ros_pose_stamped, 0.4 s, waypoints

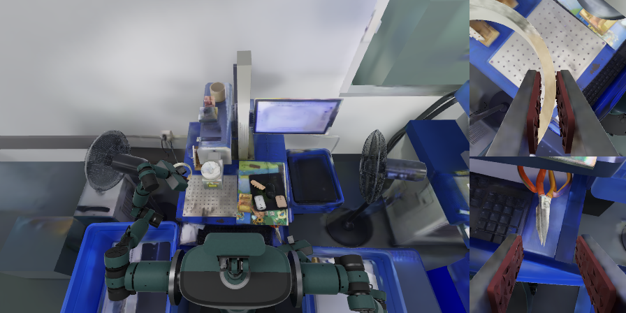R 234 -259 144, 60 15 -79, 25 -97 0, 33. L 441 248 437, 30 -35 -88, -77 -64 -1, 8. Camera -126 -17 1490, 55 2 -83, 1 -100 -2
right_pose: {position: {x: 0.2343, y: -0.2589, z: 0.1443}, orientation: {x: -0.939, y: -0.117, z: -0.322, w: 0.041}}
right_gripper: {position: 0.0326}
left_pose: {position: {x: 0.4413, y: 0.2484, z: 0.4367}, orientation: {x: 0.879, y: -0.412, z: 0.220, w: 0.099}}
left_gripper: {position: 0.0083}

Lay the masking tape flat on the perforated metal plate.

right_pose: {position: {x: 0.2345, y: -0.2588, z: 0.1445}, orientation: {x: -0.938, y: -0.117, z: -0.323, w: 0.041}}
right_gripper: {position: 0.0317}
left_pose: {position: {x: 0.4502, y: 0.2269, z: 0.2721}, orientation: {x: 0.880, y: -0.411, z: 0.216, w: 0.098}}
left_gripper: {position: 0.0000}
